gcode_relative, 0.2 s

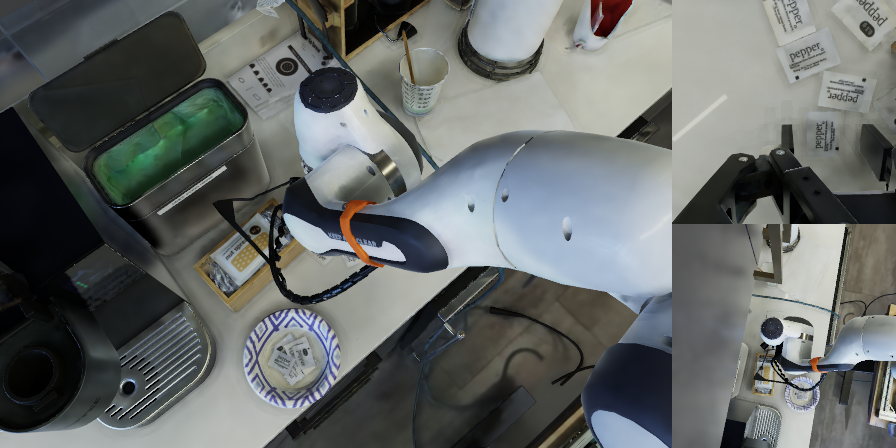R 624 18 24, 0 0 -100, 58 81 0, 52. Camera 335 209 837, 30 -20 -93, -59 -80 -2

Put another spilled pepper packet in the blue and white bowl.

G91 G1 X-2.1 Y-0.6 Z-1.8 A0.0 B0.0 C0.0 S52.0
